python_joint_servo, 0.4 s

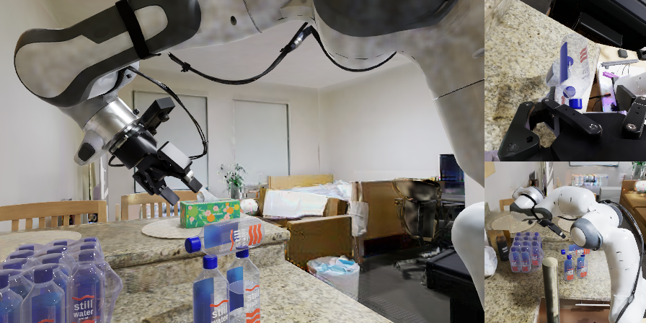R joints 38 18 -13 -83 -25 68 -73, 499 109 299, -29 -63 -72, -94 3 35, 88. Camera 37 403 360, 72 -70 1, -70 -72 -2
arm.servo_j([0.656, 0.308, -0.228, -1.456, -0.434, 1.181, -1.274])
arm.gripper.move(0.088)

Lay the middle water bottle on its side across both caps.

arm.servo_j([0.657, 0.324, -0.234, -1.432, -0.432, 1.155, -1.296])
